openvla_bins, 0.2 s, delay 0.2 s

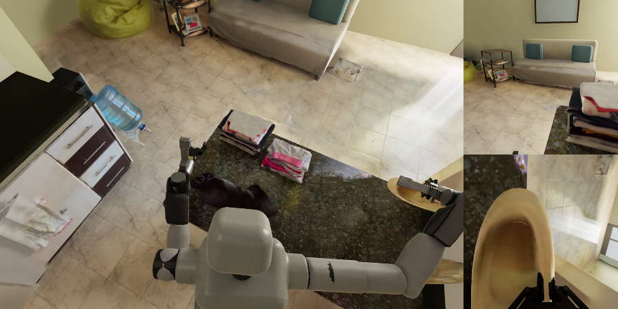R 837 138 1031, 33 -6 94, 32 -93 -17, 5. L -175 -55 1175, 15 -66 74, 99 14 -8, 70. Camera 1135, 2 -54 -84

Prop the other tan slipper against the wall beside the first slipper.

129 162 124 75 156 128 0 128 128 128 128 128 128 255
